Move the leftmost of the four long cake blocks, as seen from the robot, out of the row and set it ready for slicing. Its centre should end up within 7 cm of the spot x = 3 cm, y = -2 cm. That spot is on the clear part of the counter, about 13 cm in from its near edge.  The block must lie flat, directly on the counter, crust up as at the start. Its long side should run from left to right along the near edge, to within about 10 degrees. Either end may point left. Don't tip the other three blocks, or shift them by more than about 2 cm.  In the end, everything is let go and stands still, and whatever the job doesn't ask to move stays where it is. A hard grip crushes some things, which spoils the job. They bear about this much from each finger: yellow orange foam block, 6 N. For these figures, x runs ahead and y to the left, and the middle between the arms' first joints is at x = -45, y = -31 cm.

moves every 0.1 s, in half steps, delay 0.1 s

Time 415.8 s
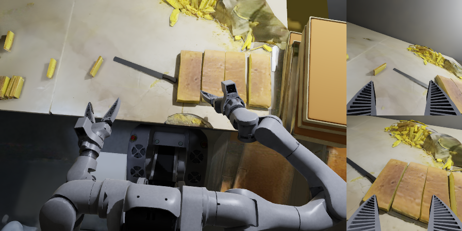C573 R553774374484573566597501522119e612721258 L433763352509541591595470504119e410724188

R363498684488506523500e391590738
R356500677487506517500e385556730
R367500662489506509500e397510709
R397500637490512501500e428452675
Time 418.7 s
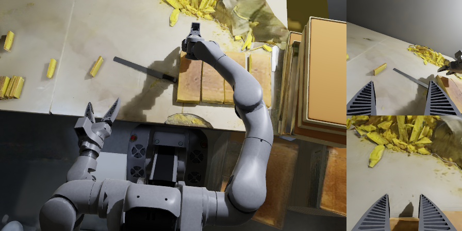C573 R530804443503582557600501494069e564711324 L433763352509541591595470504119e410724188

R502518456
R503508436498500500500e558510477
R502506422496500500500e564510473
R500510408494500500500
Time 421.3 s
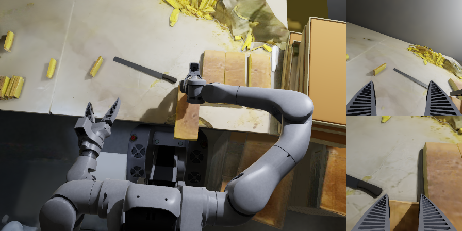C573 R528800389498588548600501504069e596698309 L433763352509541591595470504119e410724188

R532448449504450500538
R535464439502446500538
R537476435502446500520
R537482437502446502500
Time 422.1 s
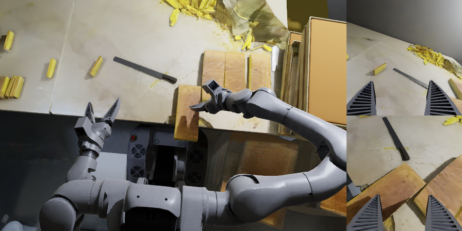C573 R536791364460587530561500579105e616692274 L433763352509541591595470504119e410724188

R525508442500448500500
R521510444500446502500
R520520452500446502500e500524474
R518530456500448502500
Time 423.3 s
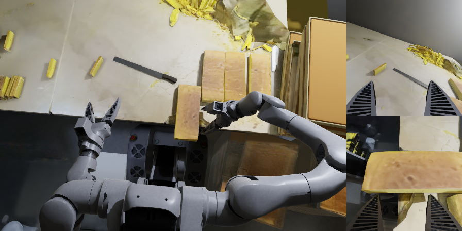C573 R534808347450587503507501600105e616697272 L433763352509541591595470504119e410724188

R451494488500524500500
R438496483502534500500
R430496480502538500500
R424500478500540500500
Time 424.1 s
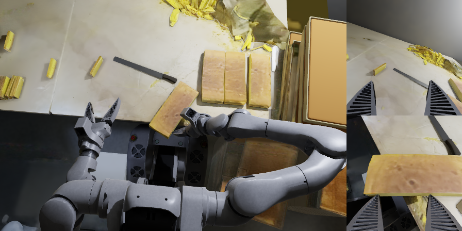C573 R509806344460587529559500581105e610701287 L433763352509541591595470504119e410724188

R410504507500540500500
R409504512500540502500e421566589
R411504517500540502500e408566582
R415508519498540502500
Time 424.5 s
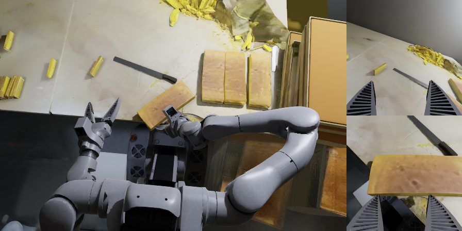C573 R496806347470587539579499561105e597706304 L433763352509541591595470504119e410724188

R416502533500540502500
R420482575510544499500e298374623
R423478585512544499500e310414580
R424480575510538501500e345458539
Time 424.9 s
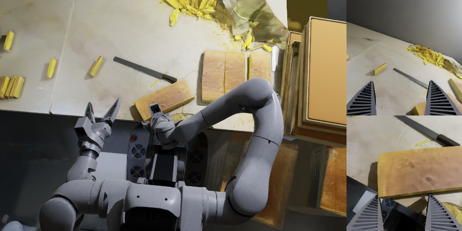C573 R483809352486588545595500530105e567696325 L433763352509541591595470504119e410724188

R442486549508524501500
R459488534506514501500
R489490509502508502500e470476502
R502484496e484460501
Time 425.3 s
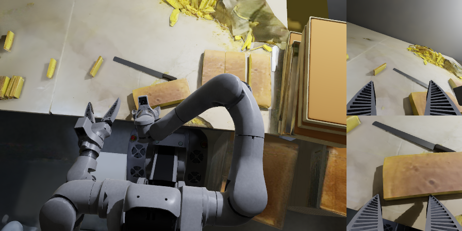C573 R476807357491587548598500518105e551691329 L433763352509541591595470504119e410724188

R526464498502490500500
R542452501500482500500
R564448517500468500463
R573448530498452500463e607370457
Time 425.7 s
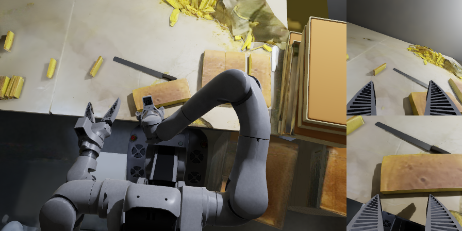C573 R483801356485588545595500531086e559677326 L433763352509541591595470504119e410724188

R576452540498448498483e600376444
R566454549500446498500
R564468549498446498500
R564474551498446496500
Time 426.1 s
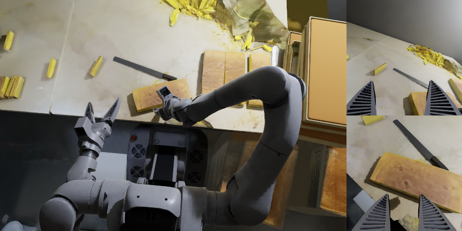C573 R495795362469590532574502567067e575659317 L433763352509541591595470504119e410724188

R562480551500446494500
R560486551500446494500e533502481
R560492549500446494500e528520494
R560500547498448494500
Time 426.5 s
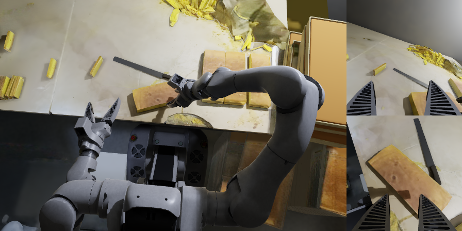C573 R504792371463591518545501590067e581655313 L433763352509541591595470504119e410724188

R558506545497446492500
R550508548500446494500
R544516547500448494500e498560524
R542522545500450494500e496574526
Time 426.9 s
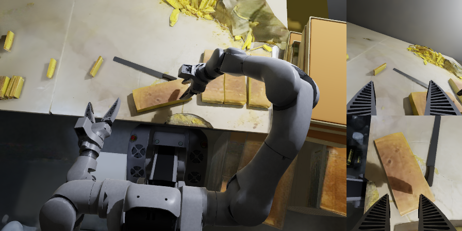C573 R514794381465594500501501600067e581662316 L433763352509541591595470504119e410724188

R527524532500466498500
R512524519500478500500
R500512506500488500500
R498504502
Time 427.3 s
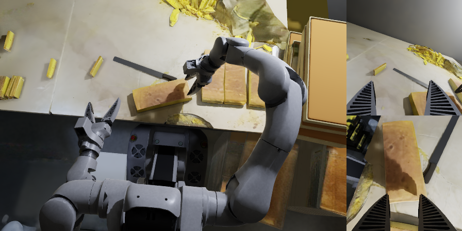C573 R518797385467594493484501599067e580671319 L433763352509541591595470504119e410724188

hold
hold
hold
hold
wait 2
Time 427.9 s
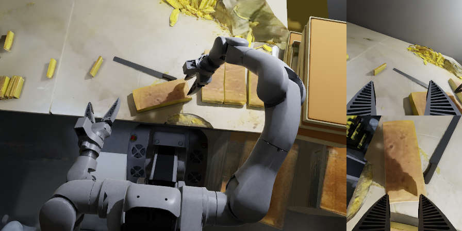C573 R517797385467594493483501599067e579672320 L433763352509541591595470504119e410724188

R508500503502496496500
R519498506501494492500
R533502515503490486500
R546508522504486482500
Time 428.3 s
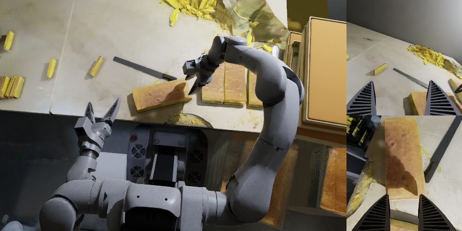C573 R520798386472596493478501598067e577672321 L433763352509541591595470504119e410724188

R536524517503490486500
R523540508501494490500
R508546497500498494500
R496544496e499532506
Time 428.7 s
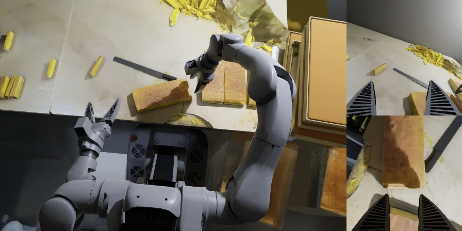C573 R524802389480598493473501596067e574674322 L433763352509541591595470504119e410724188

R486528495e500522504
R475516492
R461506485500506504500
R448502480500510506500
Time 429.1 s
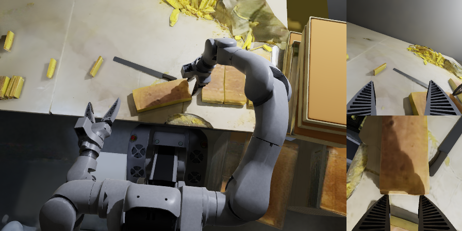C573 R520807387480598493473502596067e573678324 L433763352509541591595470504119e410724188

R430498478499512508500
R418496475499514510500
R414498475499514510500
R416498477499514508500e494514504
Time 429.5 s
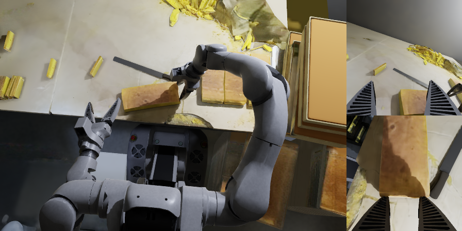C573 R504807381472596494483501599067e571677324 L433763352509541591595470504119e410724188

R412498479499514510500e492520505
R420506475499516510500
R418506477499514508500
R412504479499512508500
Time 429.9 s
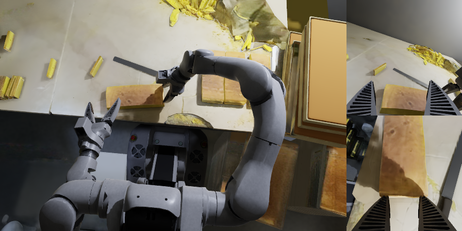C573 R485806378465593497493500600067e568680326 L433763352509541591595470504119e410724188

R412504483499514510500e481534508
R412504483499514510500e483540507
R424510484499514508500
R433510486499512506500
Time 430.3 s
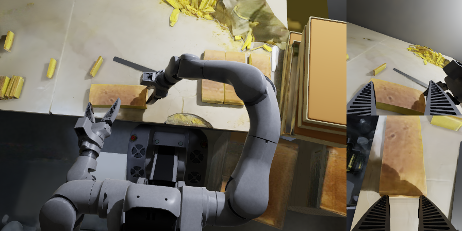C573 R469806376458591501501500600067e564685327 L433763352509541591595470504119e410724188

R451506490498508504500
R469504495
R488502499
R496500500e504510500
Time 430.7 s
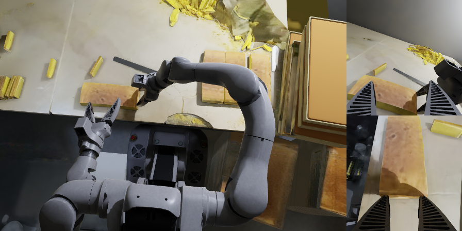C573 R461807375456590502506500600067e560688328 L433763352509541591595470504119e410724188

Re508510499
R504504500
R506504500
R504502502
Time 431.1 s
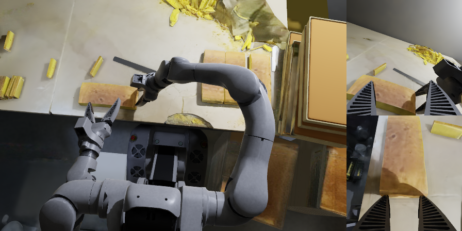C573 R460807375456590502506501600067e561690328 L433763352509541591595470504119e410724188

R504502502
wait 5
R508498499
R516494499
R528476500500500502540
R538460501500500502540
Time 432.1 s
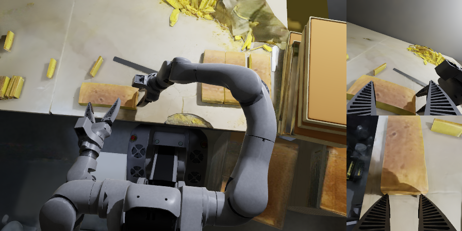C573 R463806374456590502506501600086e564687327 L433763352509541591595470504119e410724188

R542436501500500500534
R544420500502500500517
R536422501502502500508e545458482
R530432501e537472483
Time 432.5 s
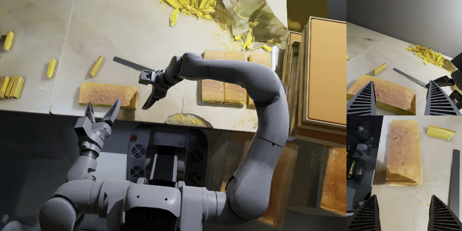C573 R470794374456590502506500600118e571680325 L433763352509541591595470504119e410724188

R520454500
R510470503
R502482500
R498490500
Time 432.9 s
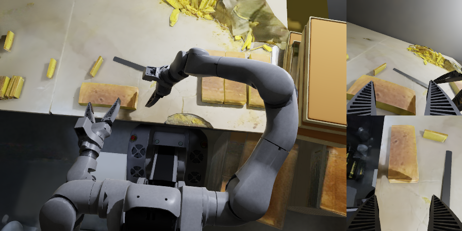C573 R474787374456590503507500600118e575676323 L433763352509541591595470504119e410724188

R498494498
R496494498
R496494500
R496494500
R498496500
hold
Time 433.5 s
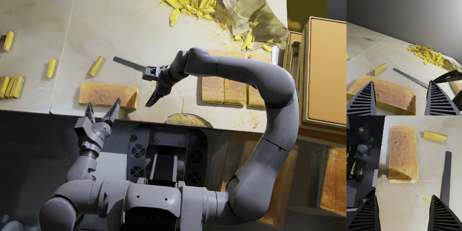C573 R474786374456590503507500600118e575676322 L433763352509541591595470504119e410724188

hold
hold
hold
hold
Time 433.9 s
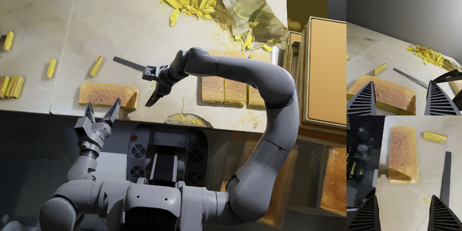C573 R474786374456590503507500600118e575676322 L433763352509541591595470504119e410724188

hold
hold
hold
hold
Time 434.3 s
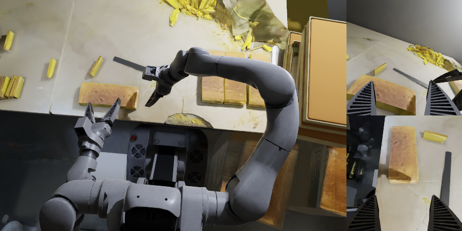C573 R474786374456590503507500600118e575676322 L433763352509541591595470504119e410724188

hold
hold
hold
hold
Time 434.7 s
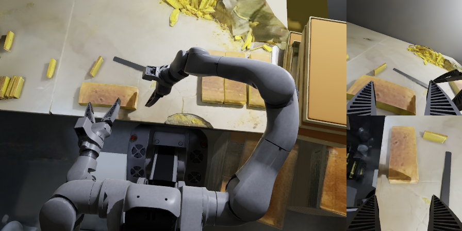C573 R474786374456590503507500600118e575676322 L433763352509541591595470504119e410724188

done
